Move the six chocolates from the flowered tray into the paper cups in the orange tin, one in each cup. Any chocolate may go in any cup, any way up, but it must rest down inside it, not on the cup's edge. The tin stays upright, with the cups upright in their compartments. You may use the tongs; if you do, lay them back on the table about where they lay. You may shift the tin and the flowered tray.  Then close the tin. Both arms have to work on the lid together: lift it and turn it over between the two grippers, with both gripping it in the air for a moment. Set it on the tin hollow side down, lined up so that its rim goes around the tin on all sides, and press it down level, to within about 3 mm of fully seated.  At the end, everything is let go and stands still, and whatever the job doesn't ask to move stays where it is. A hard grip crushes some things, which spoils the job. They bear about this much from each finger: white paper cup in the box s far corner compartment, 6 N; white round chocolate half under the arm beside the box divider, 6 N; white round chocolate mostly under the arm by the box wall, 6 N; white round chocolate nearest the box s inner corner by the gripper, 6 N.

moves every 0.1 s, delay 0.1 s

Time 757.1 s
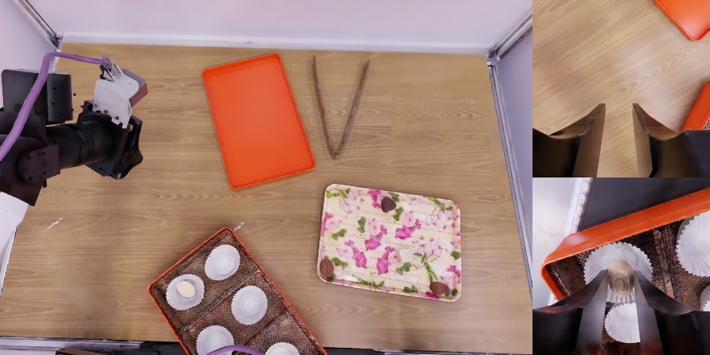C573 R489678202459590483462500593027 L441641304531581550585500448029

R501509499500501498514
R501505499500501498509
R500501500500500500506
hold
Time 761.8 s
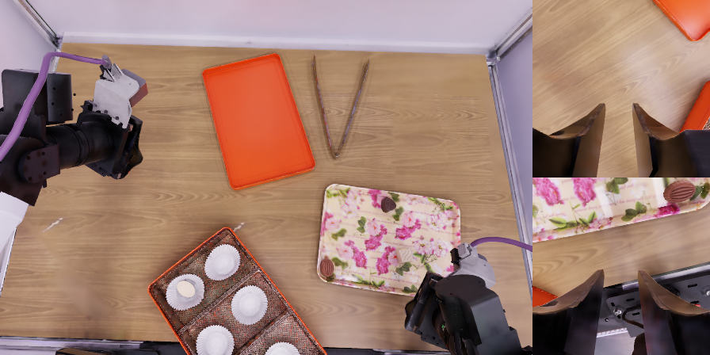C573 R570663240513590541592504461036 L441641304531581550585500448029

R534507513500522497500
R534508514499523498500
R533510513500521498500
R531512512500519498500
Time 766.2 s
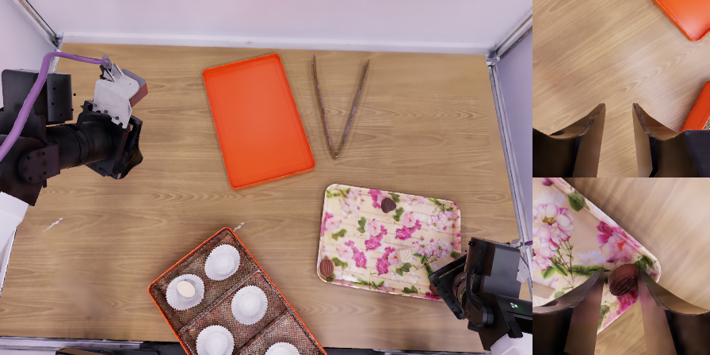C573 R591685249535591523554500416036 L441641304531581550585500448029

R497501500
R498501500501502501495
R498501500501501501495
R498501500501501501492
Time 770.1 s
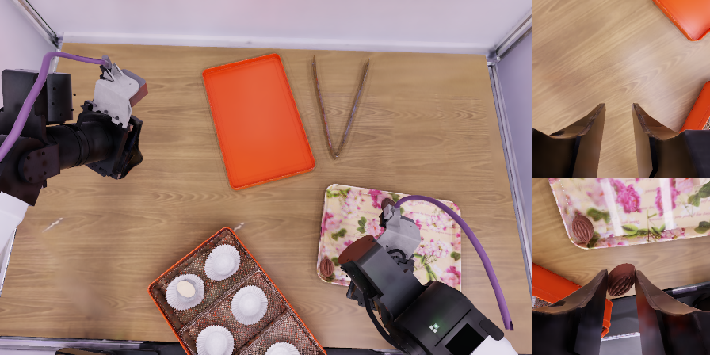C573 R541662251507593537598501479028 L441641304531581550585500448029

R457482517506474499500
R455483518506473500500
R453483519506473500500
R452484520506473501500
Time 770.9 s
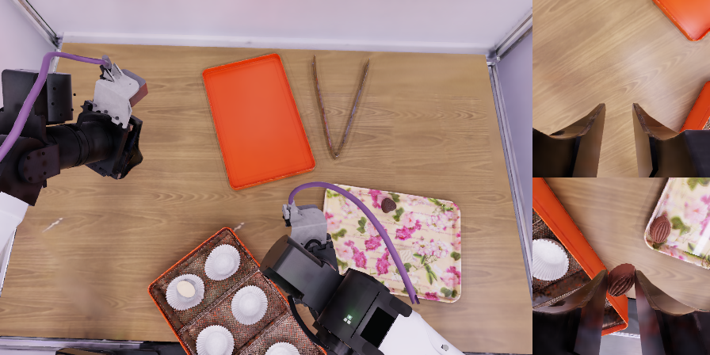C573 R514662253489593535596501528028 L441641304531581550585500448029

R449486519506472502500
R448486519506471502500
R448486518507471503500
R448486518507471503500
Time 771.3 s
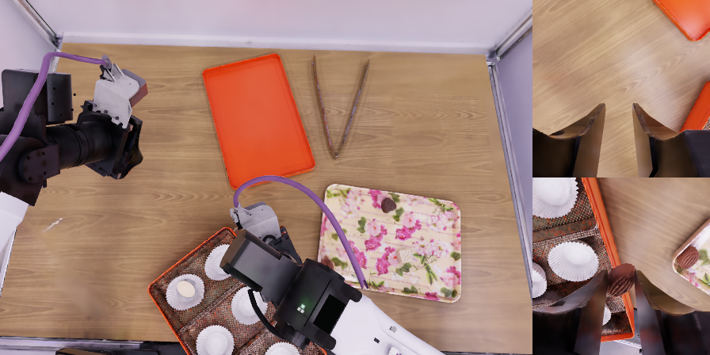C573 R500663255480593530586502551028 L441641304531581550585500448029

R448485517506471503500
R462484516506478503500
R467490515506482503500
R474495514506485502500
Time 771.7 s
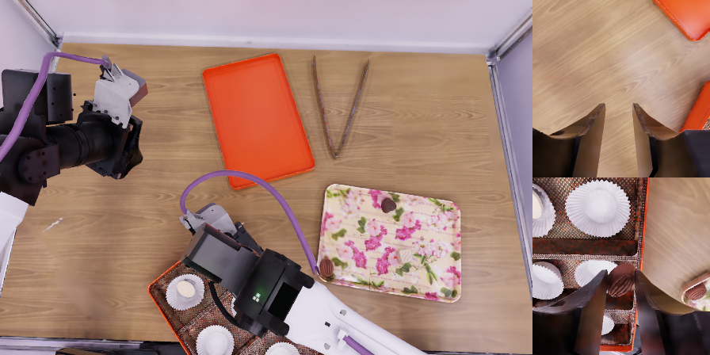C573 R488663256473593525573503568028 L441641304531581550585500448029

R472497515506486503500
R475494515506488503500
R480494514507491504500
R483492514507494504500
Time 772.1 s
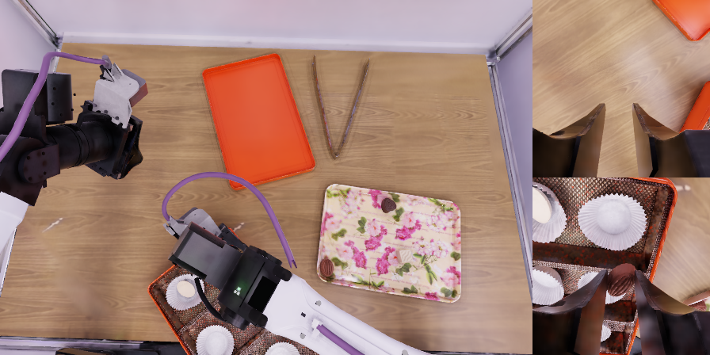C573 R483667256472593522567503574028 L441641304531581550585500448029

R485493514507495504500
R487496514506496503500
R488497514506497503500
R489497513506497503500
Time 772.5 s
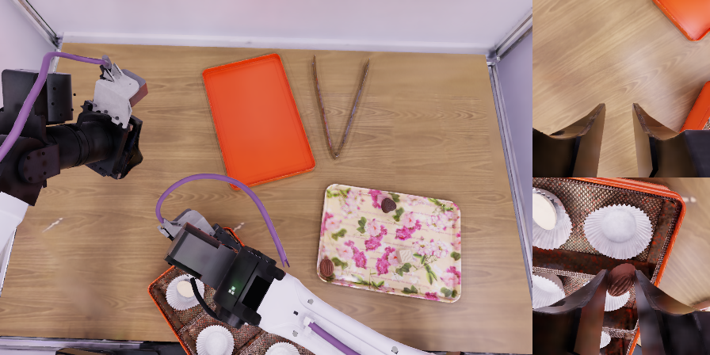C573 R481669257470593522565503576028 L441641304531581550585500448029

R489497513506497503500
R490498512506497502500
R493498511505497502500
R495496511505497501500
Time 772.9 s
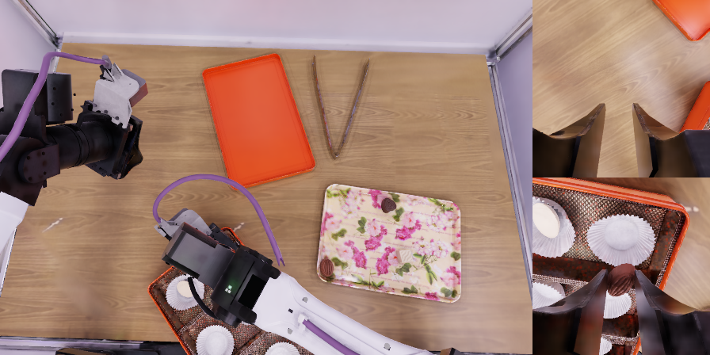C573 R479671257469592522565504576028 L441641304531581550585500448029

R496494511505497501500
R496493511505497501500
R497493511505497501500
R496493511505498501500
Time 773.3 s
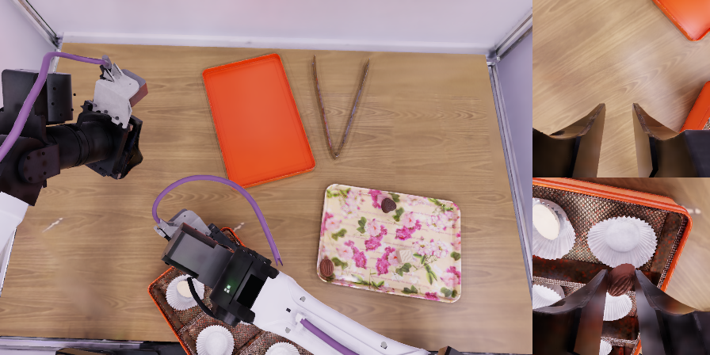C573 R479671257468592522564503577028 L441641304531581550585500448029

R497493510505498501500
R497493509504499501500
R498493508503500501500
R498494506503501501500
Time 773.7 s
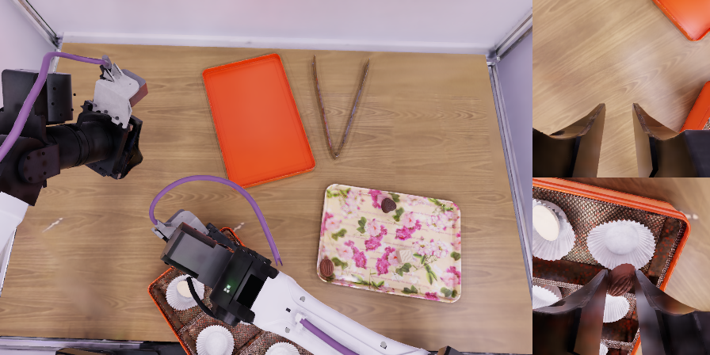C573 R478670258467592523562502578028 L441641304531581550585500448029

R498495504
R500498503
R500498501
hold
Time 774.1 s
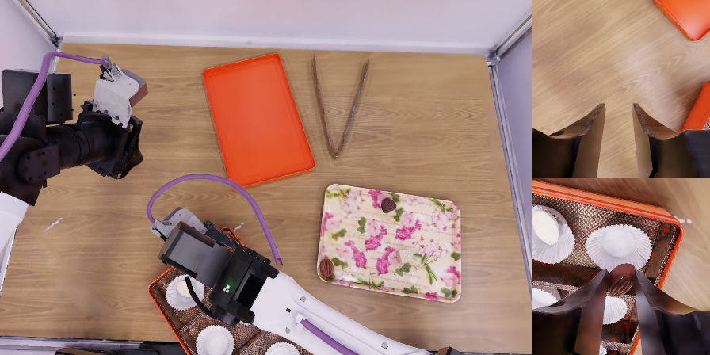C573 R478669259467591525562501578028 L441641304531581550585500448029

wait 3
R497507501
R495515503
R494521504
R495526503
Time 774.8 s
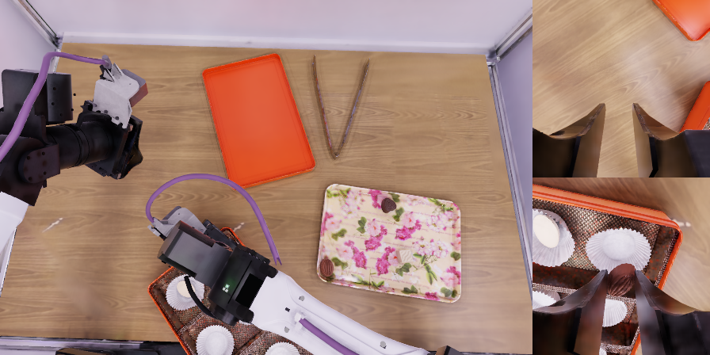C573 R477671260466590526562501578028 L441641304531581550585500448029

R498526501
R500525500
R503524499
R503523498
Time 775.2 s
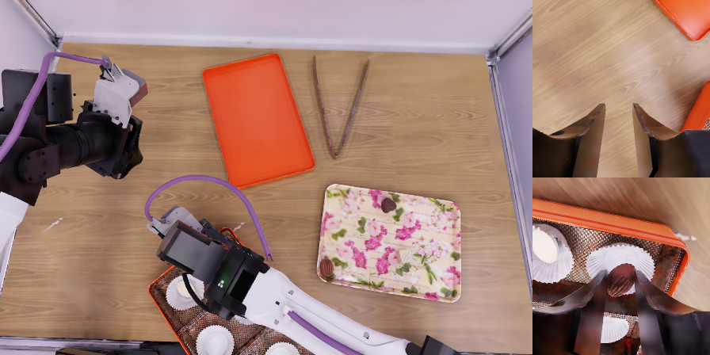C573 R475675261465590527562501578028 L441641304531581550585500448029

R504521498
R505519498
R505516497
R506514497498500498500
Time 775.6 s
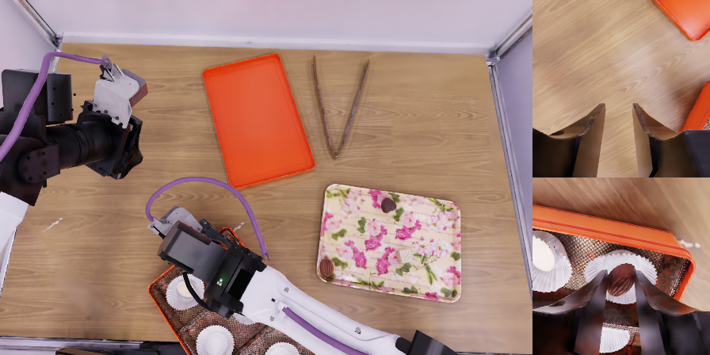C573 R474678262465590527562501578028 L441641304531581550585500448029

R507513496498500498500
R508513496498500497500
R508513495497500497500
R507510496498500497500
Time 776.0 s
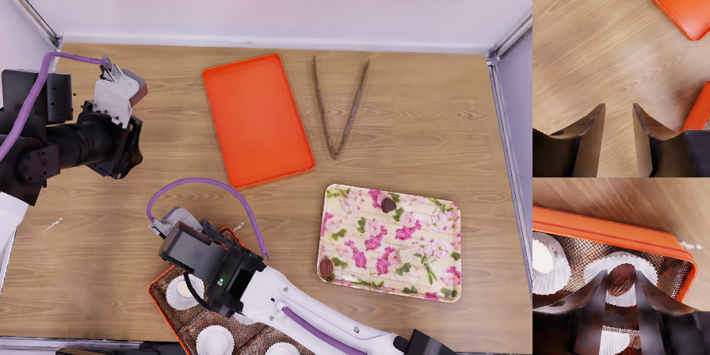C573 R475679262465590527562501578028 L441641304531581550585500448029

R504507498498500498514
R503504499499500499509
R501502499499500500507
hold
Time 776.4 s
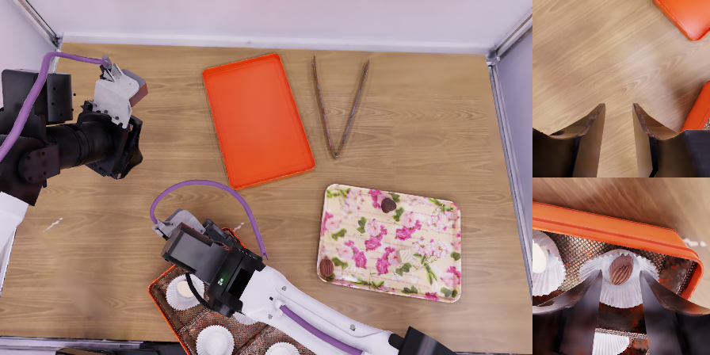C573 R476681261467591526562501578038 L441641304531581550585500448029

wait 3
R502485500
R503471501
R505457501
R505442502
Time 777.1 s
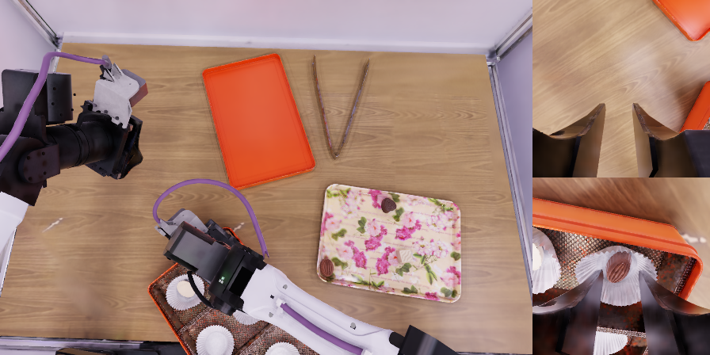C573 R477680261469592524563501578038 L441641304531581550585500448029

R511436504502500503510
R519436504502501503510
R532448506501503502508
R540461509501505501500
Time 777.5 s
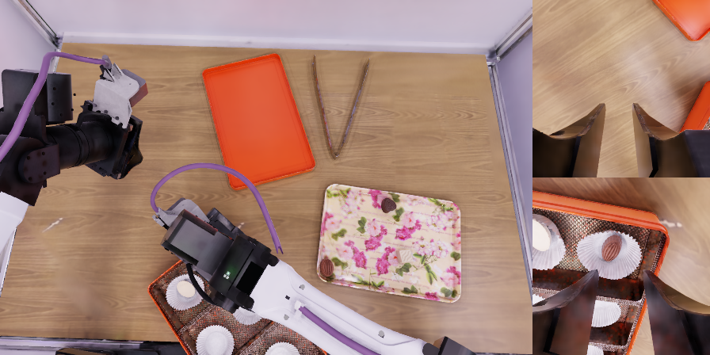C573 R481667264468591526565502576047 L441641304531581550585500448029

R545472510501506501500
R549482508501506500500
R549486507500505499500
R546486507501505500500
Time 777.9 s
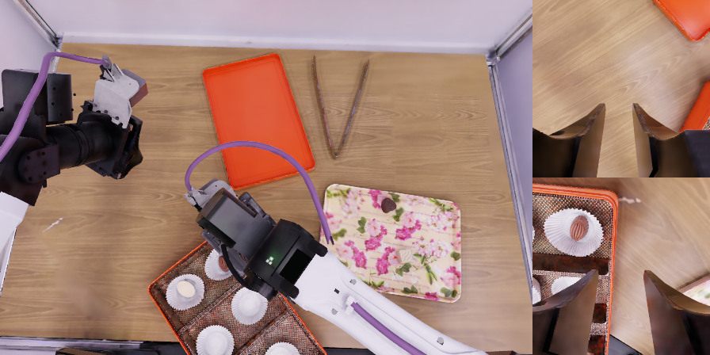C573 R495662268471591528572501569048 L441641304531581550585500448029

R545486509501505501500
R545487508502505501500
R544487509502505502500
R543488510502505502500
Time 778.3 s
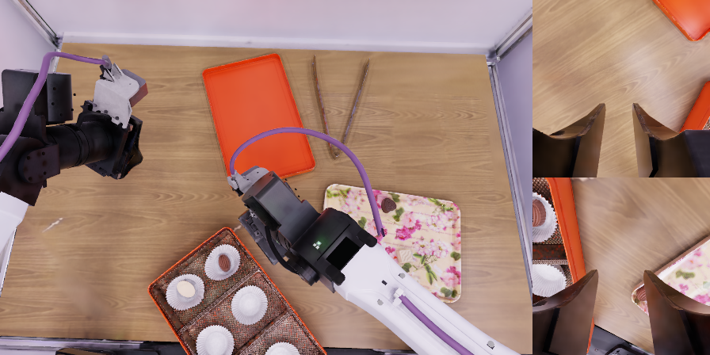C573 R510662273475592530578501562048 L441641304531581550585500448029

R541489511503504502500
R541490512503504502500
R540492511503504502500
R540493512503504502500
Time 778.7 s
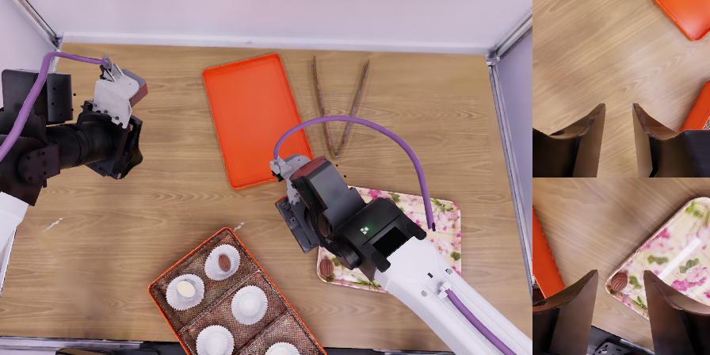C573 R524662277477592532584502555048 L441641304531581550585500448029

R540494512503504502500
R539495512504504501500
R539497512504504501500
R538497512504504501500
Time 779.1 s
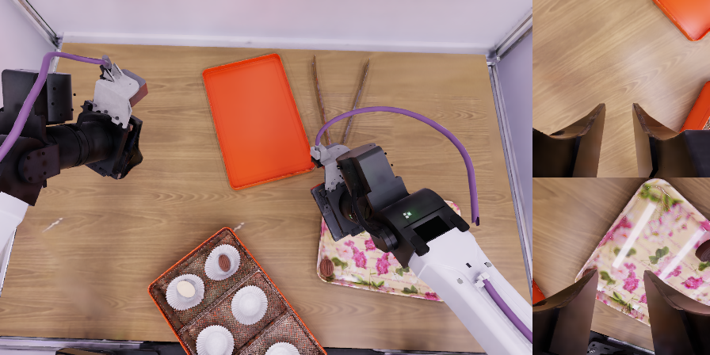C573 R538663281481592534589501546048 L441641304531581550585500448029

R539498513504504501500
R539499514504503501500
R538501514504503501500
R537502514504503501500
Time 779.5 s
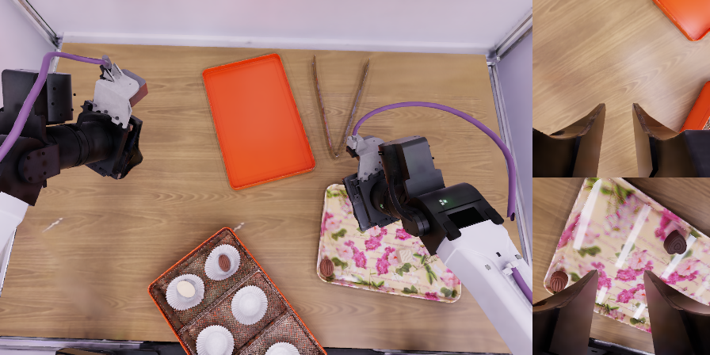C573 R552666285484592535592501538048 L441641304531581550585500448029

R523499510504501501500
R519504509504500501500
R515507508503499501500
R516510508
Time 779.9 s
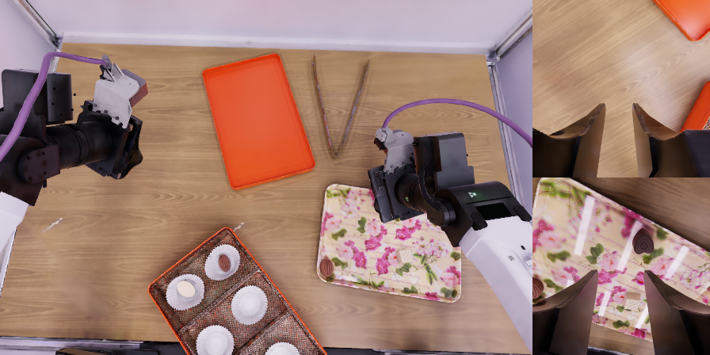C573 R561667288486591538594501534048 L441641304531581550585500448029

R513507507
R508509507
R503511505501497501500
R503511504
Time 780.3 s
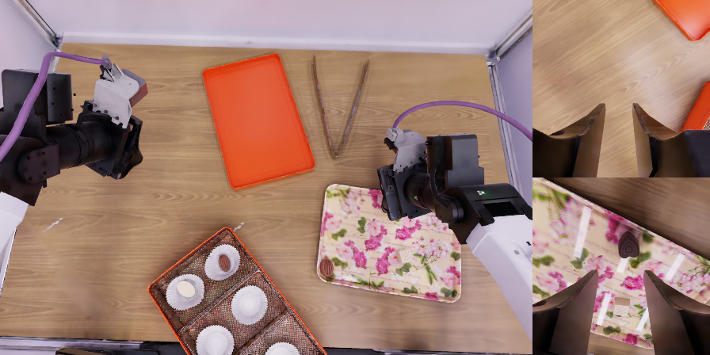C573 R565670290486591539595501533048 L441641304531581550585500448029

R503511504
R503508504
R502507504
R502508504
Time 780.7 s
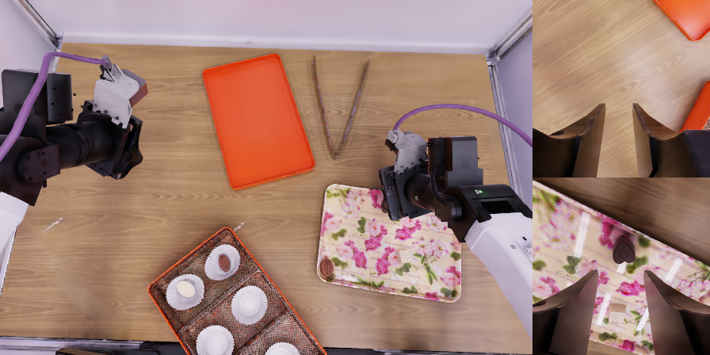C573 R567673290486591539595501532048 L441641304531581550585500448029

R502508503501498500500
R500506503
R499503502
R499500502
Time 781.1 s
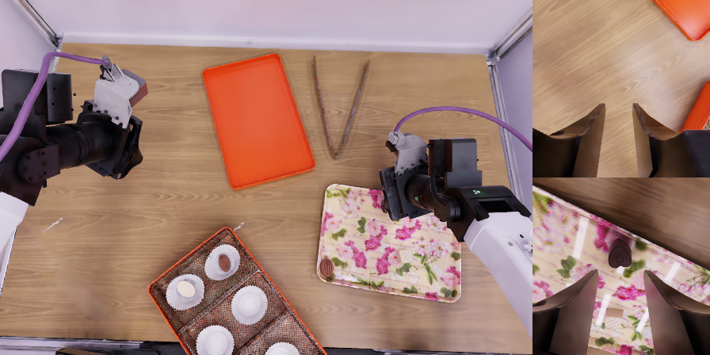C573 R568675290486591539595501532048 L441641304531581550585500448029

R499500502
hold
hold
R497510502500501501500
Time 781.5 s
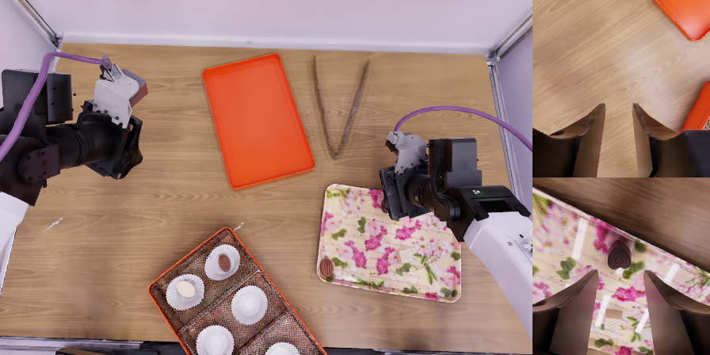C573 R568675291486591539594501533048 L441641304531581550585500448029

R496520503500504501500
R496525502500505501500
R496524503500504500500
R498515505502504500500
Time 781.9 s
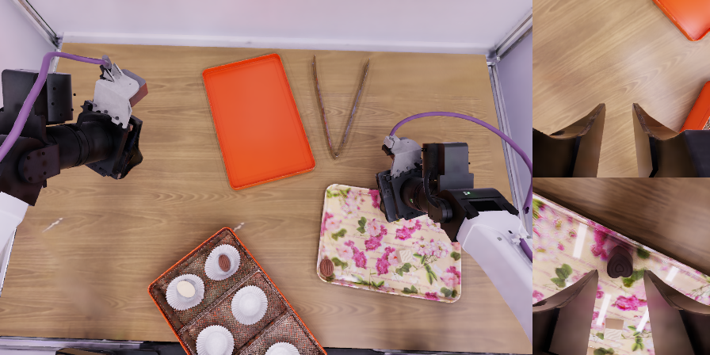C573 R567682290486592537595502532048 L441641304531581550585500448029

R498510508503503500500
R497506506503503500500
R498505504
R498503503
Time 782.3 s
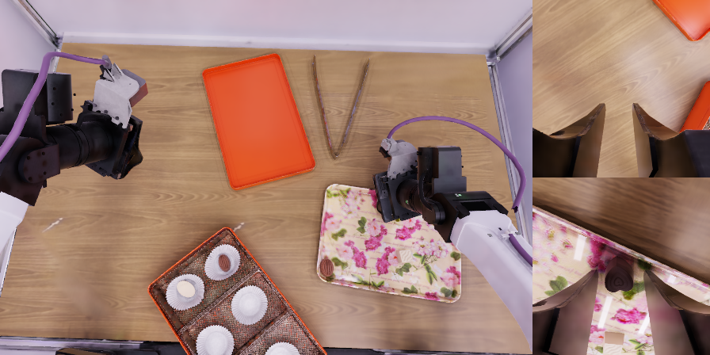C573 R567685291486591539595502531048 L441641304531581550585500448029

R498501502
R498501501500502500495
R498501500499502500495
R498500500499502500492
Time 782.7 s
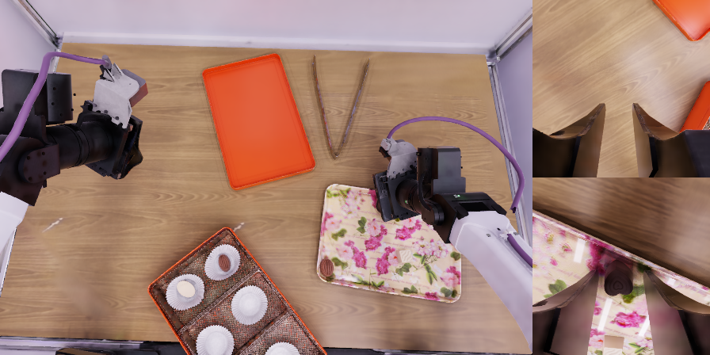C573 R567685292486590540595501531044 L441641304531581550585500448029

R498500500499502500492
R498500499499501500492
R497500499499501500492
R498500499499500500492
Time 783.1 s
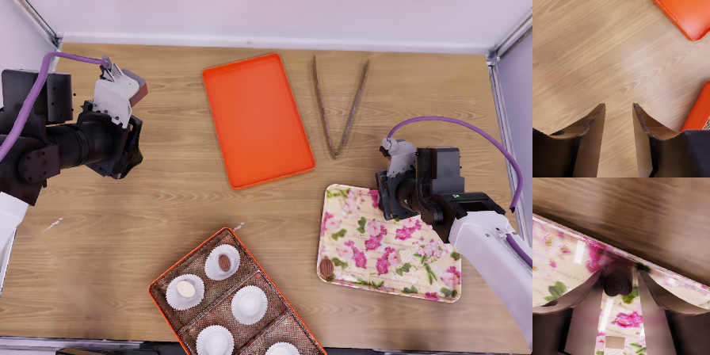C573 R567686292487590541596501529034 L441641304531581550585500448029

R498500499499500500492
R500500499499500500492
R500500499499499500492
R500500499499499500495
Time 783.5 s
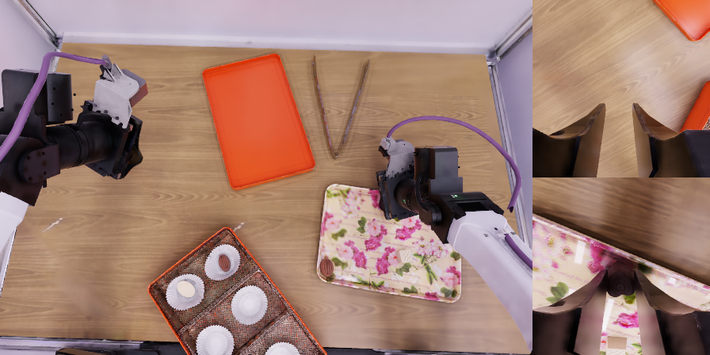C573 R567686292487591541596501529028 L441641304531581550585500448029

R500500499499499500495
R498486497500499500506
R496472496
R491459493500498500500
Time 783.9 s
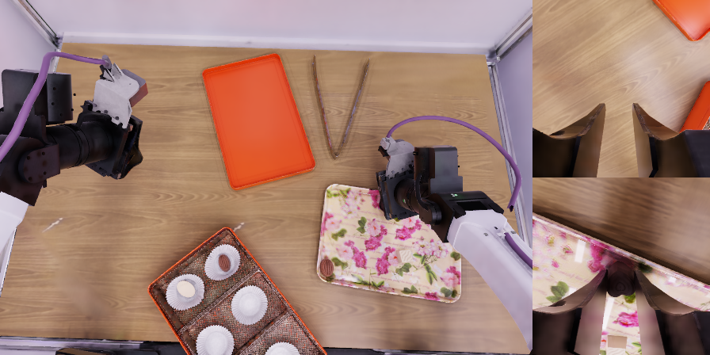C573 R567685290487592537596501529028 L441641304531581550585500448029

R487447494503497500500
R480446489505492501500
R474453482504487501500
R469464475503482500500
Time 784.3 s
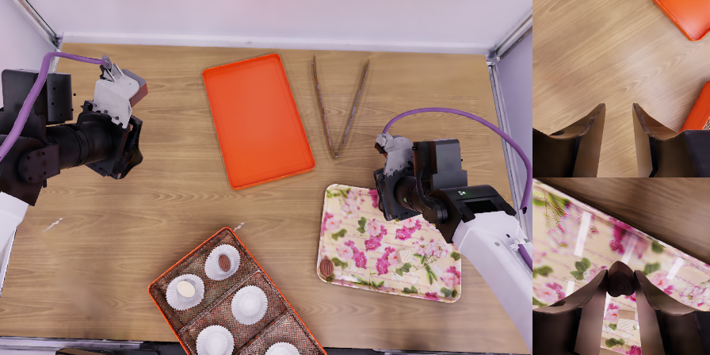C573 R561673288485592537594502535028 L441641304531581550585500448029

R466471473502479500500
R464473474503476501500
R465474474504476501500
R465476474504475501500
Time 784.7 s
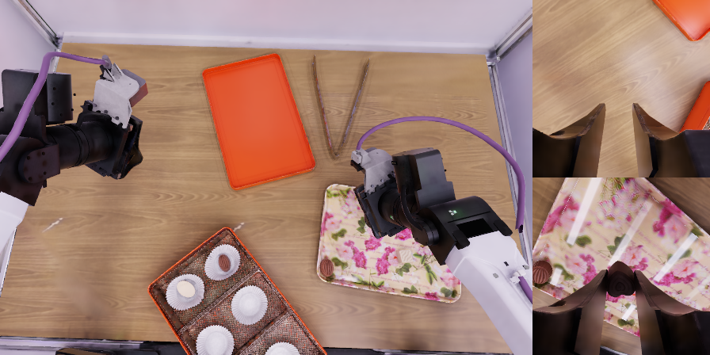C573 R550668279478592531585502553028 L441641304531581550585500448029

R464477474504475502500
R463478474504475502500
R463479474504475502500
R463479475505475502500
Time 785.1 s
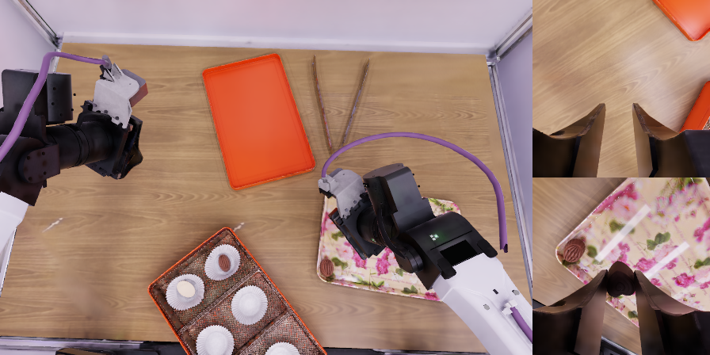C573 R539665269471593524569503572028 L441641304531581550585500448029

R462478476505474503500
R462478476505475504500
R462479476505475504500
R461481475505475504500
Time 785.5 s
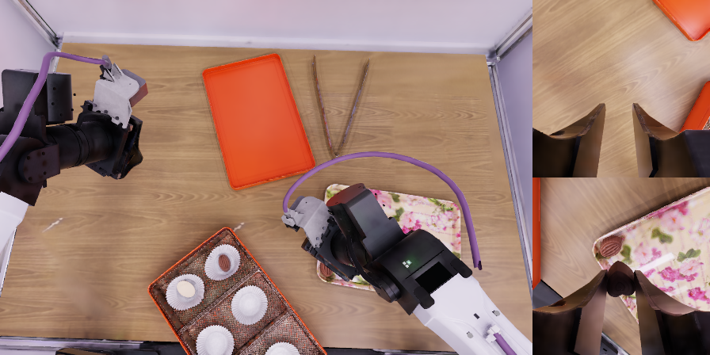C573 R528663260466593516550503587028 L441641304531581550585500448029

R461482475505475504500
R460483476504475505500
R460486476503475505500
R460490476502475504500
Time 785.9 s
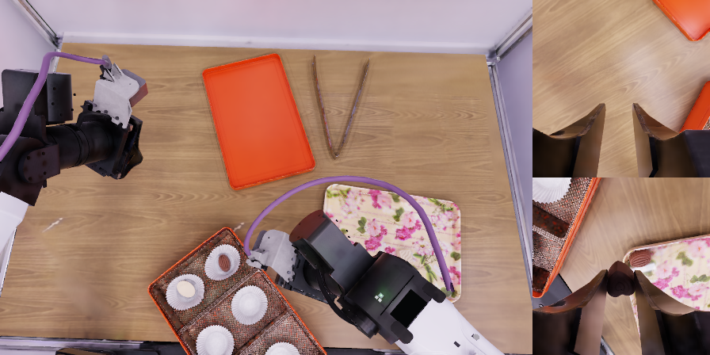C573 R516659251462592509527502596028 L441641304531581550585500448029

R460493475502475503500
R460494474502474503500
R460493475502474504500
R460493475502474504500
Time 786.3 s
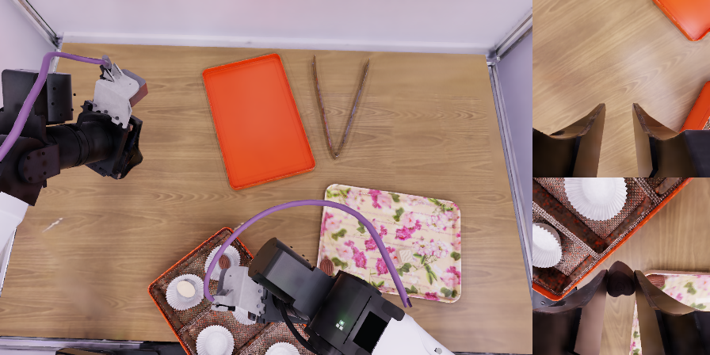C573 R505660242461592499503503600028 L441641304531581550585500448029

R459494475501475504500
R459494474501475504500
R459494474501474504500
R460494473501474504500
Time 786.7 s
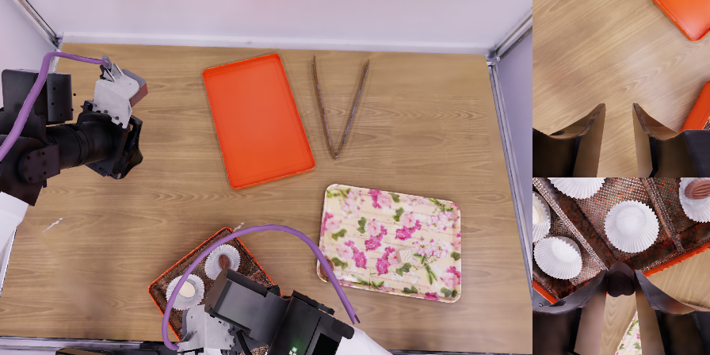C573 R493661234463592489479503598028 L441641304531581550585500448029

R461494473501474504500
R472493481500481504500
R477498484500484504500
R481502487500487504500
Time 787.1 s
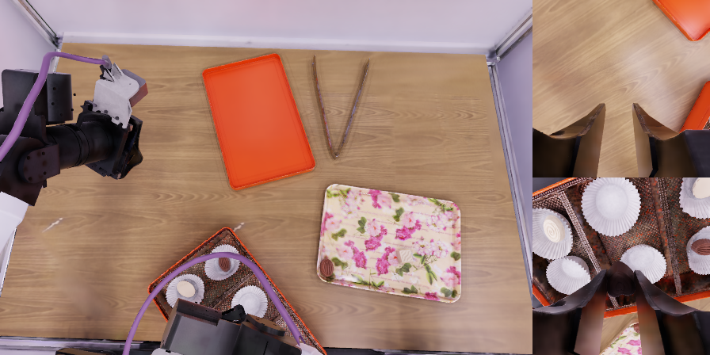C573 R483661226465592482460503591028 L441641304531581550585500448029

R479504487500487504500
R481502490500489505500
R482501492500492506500
R485500497500494507500
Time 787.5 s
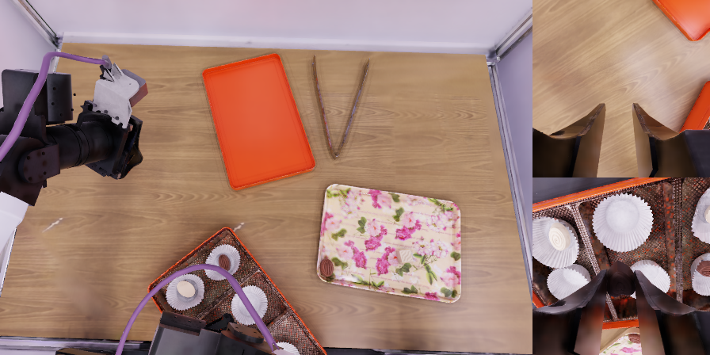C573 R481665223469593479453505588028 L441641304531581550585500448029

R485501498500496507500
R487504497500496506500
R488506497500496505500
R490506497500496505500
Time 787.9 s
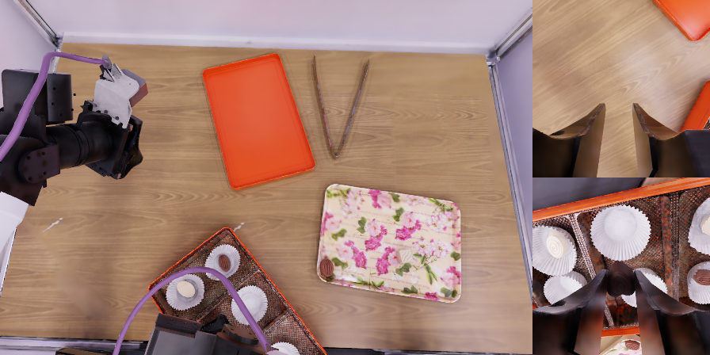C573 R478666223467592479451503587028 L441641304531581550585500448029

R492508497500496504500
R494508497500497503500
R495506497500497503500
R495503498500497503500
